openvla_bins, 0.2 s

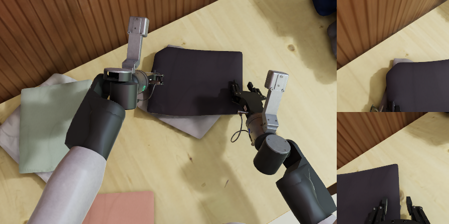R 203 -71 1136, -13 -64 76, 95 15 28, 36. L -42 -99 1142, 24 -17 96, 97 11 -22, 10. Camera 1092, 0 -35 -94

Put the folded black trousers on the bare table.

130 128 127 127 141 121 131 128 128 128 128 128 128 0
